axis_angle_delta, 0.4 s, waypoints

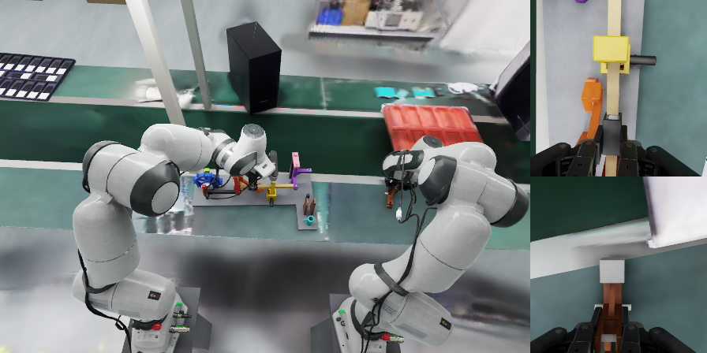R 537 -578 46, 1 0 -100, -20 -98 0, 24. L 482 56 124, 0 1 -100, -100 -8 0, 20. Camera -132 6 1185, 53 0 -85, 4 -100 2

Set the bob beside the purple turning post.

right position: 0.0 0.0 0.0; gripper: 0.0
left position: 0.2 -0.6 -0.1; rotation: 0.45 -0.42 0.79 0.2; gripper: 0.0
